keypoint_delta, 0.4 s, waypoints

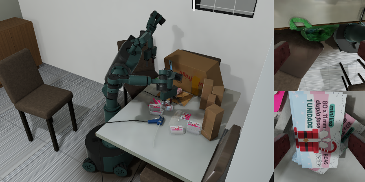R 259 1236 1624, -1 100 1, 82 0 58, 64. L 122 1052 1991, 2 100 -2, -60 -1 -80, 78. Base. Head -8 63. Camera 1271, 0 56 83, 100 0 0

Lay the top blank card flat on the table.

R500505499497500498504500503 L500500500497500497502500504 E500500
